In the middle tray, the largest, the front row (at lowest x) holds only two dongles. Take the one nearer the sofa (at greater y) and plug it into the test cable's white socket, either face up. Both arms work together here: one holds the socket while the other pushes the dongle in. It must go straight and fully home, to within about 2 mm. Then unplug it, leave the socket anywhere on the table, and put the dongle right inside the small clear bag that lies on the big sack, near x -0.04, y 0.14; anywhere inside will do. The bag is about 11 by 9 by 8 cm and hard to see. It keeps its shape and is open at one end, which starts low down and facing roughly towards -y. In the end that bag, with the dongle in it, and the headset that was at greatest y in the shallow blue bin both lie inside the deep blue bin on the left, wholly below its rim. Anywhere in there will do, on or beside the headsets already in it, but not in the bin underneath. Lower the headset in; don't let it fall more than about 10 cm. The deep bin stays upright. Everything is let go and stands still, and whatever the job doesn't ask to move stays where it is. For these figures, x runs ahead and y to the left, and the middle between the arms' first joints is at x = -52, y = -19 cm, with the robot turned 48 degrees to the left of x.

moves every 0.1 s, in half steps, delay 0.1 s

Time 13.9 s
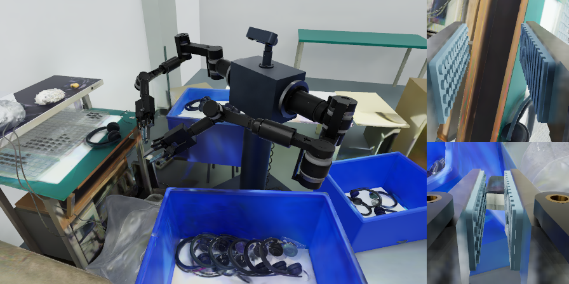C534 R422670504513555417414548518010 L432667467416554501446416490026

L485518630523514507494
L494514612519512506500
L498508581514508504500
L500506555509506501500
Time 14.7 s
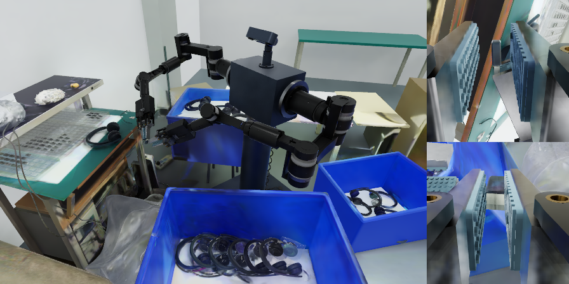C534 R422670504513555417414548518010 L430670494414548518449416481019

L492504503
L486508507502502499500
L477512512
L468516513504500499500
L467518515
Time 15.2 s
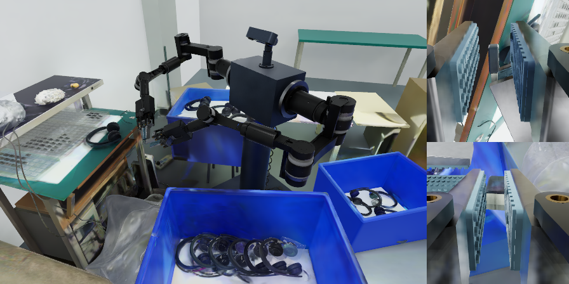C534 R422670504513555417414548518010 L425672496415548519448417480019

L467520514
L478512516
L490504514
L497502510500500500494
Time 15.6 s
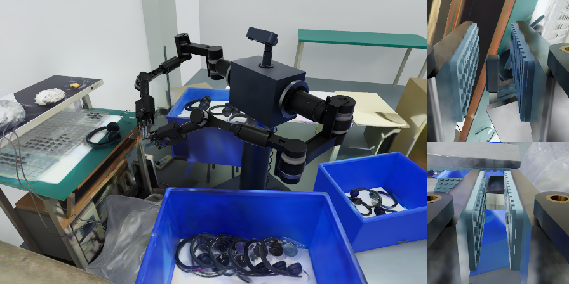C534 R422670504513555417414548518010 L420675499415548520448417479019

L498500507500500500494
L498500501500500500491
hold
hold
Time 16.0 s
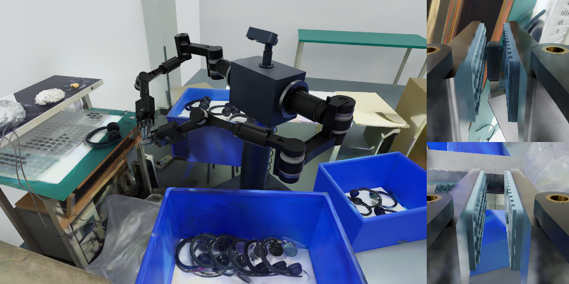C534 R422670504513555417414549518010 L419675500415548520448417480007

hold
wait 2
L500500500500500500493
L500500500500500500494
L500500500500500500495
